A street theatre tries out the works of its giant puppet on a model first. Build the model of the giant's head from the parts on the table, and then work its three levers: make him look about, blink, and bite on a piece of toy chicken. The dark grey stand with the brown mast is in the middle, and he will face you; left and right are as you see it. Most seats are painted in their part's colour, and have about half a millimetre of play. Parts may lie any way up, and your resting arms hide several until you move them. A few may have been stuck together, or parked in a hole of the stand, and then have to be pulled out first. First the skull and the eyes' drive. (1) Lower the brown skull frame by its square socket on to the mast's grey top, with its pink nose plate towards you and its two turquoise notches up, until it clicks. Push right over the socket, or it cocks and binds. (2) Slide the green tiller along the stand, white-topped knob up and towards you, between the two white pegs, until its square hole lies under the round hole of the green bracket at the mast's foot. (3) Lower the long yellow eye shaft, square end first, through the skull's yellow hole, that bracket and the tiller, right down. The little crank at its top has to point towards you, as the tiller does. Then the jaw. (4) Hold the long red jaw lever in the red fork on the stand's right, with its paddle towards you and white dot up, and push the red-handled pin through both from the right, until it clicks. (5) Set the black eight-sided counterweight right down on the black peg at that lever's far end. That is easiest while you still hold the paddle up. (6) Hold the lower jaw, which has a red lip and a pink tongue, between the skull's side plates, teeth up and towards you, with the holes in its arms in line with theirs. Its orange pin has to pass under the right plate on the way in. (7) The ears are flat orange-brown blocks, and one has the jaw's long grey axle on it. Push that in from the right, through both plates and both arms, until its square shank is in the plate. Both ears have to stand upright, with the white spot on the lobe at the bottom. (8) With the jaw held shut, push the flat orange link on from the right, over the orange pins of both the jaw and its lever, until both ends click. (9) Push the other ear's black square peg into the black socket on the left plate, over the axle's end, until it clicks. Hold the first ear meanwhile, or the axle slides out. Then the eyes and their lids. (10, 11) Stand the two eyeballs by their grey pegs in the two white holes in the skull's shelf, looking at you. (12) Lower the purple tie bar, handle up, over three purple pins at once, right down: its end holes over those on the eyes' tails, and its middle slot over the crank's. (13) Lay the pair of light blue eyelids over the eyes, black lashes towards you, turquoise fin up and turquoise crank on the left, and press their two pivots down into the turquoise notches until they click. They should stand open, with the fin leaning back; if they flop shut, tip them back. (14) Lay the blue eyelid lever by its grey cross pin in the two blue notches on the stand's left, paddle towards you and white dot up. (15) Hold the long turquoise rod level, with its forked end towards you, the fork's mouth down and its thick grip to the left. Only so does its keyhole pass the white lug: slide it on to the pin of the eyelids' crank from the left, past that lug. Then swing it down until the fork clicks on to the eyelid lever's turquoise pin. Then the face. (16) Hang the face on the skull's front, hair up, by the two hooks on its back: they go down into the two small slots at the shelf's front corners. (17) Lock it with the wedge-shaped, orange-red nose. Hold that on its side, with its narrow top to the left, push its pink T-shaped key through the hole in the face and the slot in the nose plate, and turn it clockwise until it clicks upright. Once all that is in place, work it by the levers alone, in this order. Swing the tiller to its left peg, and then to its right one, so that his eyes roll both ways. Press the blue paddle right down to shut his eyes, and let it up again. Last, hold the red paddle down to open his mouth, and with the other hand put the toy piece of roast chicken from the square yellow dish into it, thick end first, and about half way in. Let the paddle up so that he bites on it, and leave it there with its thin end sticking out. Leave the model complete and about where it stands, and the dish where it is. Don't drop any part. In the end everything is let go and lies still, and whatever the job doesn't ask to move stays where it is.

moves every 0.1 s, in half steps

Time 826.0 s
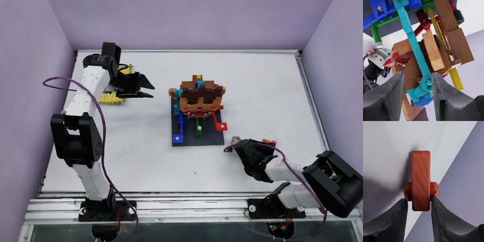C561 R589734354544553573512416553019 L470693390551583521513469594029

R500500500502500499477
R501506497498500501485
R501504497498500501485
R499504498498500501485
R501504497
R501504497
R501504497
R501504497
R501504497
R501504497
R501504497
R501504497
R501504497
R501504497
R501504497
R501504497
R507484489494500496490
R515464482491502493490
